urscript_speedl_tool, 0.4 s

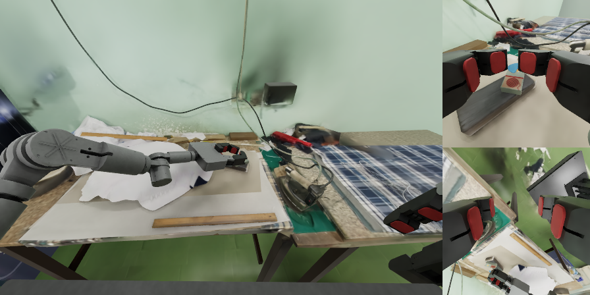R 420 391 156, -12 99 8, -61 -1 -79, 106. L 111 504 665, 78 34 52, 54 6 -84, 2. Base. Camera 608, 0 58 82, 100 0 0

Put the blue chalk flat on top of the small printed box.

speedl(in_tool([0.000, 0.000, 0.000, 0.00, 0.00, 0.00]), a=5) # right
rq_move(0) # right
speedl(in_tool([-0.014, 0.005, 0.024, 0.00, 0.00, 0.00]), a=5) # left
rq_move(254) # left
set_base([0.000, 0.000, 0.000])
